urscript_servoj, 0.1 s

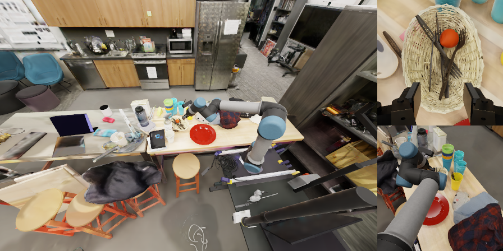R joints -131 -82 100 -139 -96 12, 556 -341 206, 31 -41 -86, -82 -58 -2, 41. Camera 662 436 980, -11 -65 -75, -99 16 0
servoj([-2.2885, -1.4286, 1.7442, -2.4180, -1.6771, 0.2157])
rq_move(131)

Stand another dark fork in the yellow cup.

servoj([-2.3758, -1.2772, 1.8422, -2.6602, -1.4304, 0.2691])
rq_move(130)
